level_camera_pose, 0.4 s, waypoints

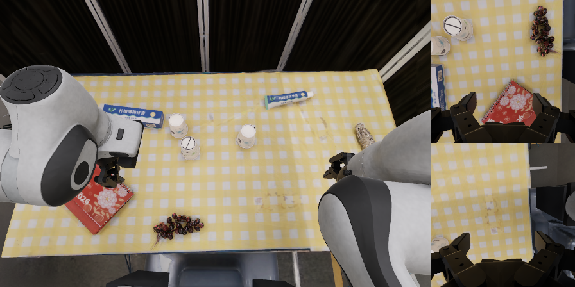R 258 544 88, -1 100 -4, -7 -4 -100, 85. L -226 573 173, -1 100 -1, -8 -1 -100, 75. Camera 853, 0 93 37, 100 0 0
R565636272499600496493496400085 L444643293499600499492499400075

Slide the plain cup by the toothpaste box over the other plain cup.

L456665324500600500485499401075
